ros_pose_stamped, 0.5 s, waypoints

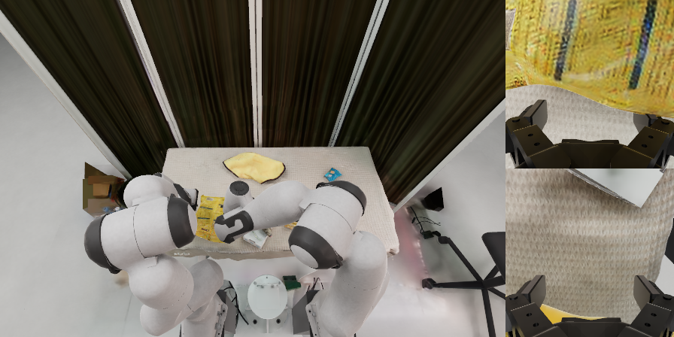R 329 162 74, -1 20 -98, -100 2 2, 80. L 375 328 81, 4 -24 -97, -100 0 -4, 80. Camera -115 26 1169, 56 2 -82, 1 -100 -2
right_pose: {position: {x: 0.3288, y: 0.1621, z: 0.0736}, orientation: {x: -0.697, y: 0.709, z: 0.077, w: 0.067}}
right_gripper: {position: 0.0796}
left_pose: {position: {x: 0.3753, y: 0.3276, z: 0.0810}, orientation: {x: 0.700, y: -0.704, z: 0.097, w: 0.071}}
left_gripper: {position: 0.0795}

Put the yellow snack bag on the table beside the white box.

right_pose: {position: {x: 0.3487, y: 0.1744, z: 0.0222}, orientation: {x: -0.687, y: 0.718, z: 0.080, w: 0.080}}
right_gripper: {position: 0.0795}
left_pose: {position: {x: 0.3549, y: 0.3286, z: 0.0161}, orientation: {x: 0.688, y: -0.716, z: 0.079, w: 0.082}}
left_gripper: {position: 0.0797}
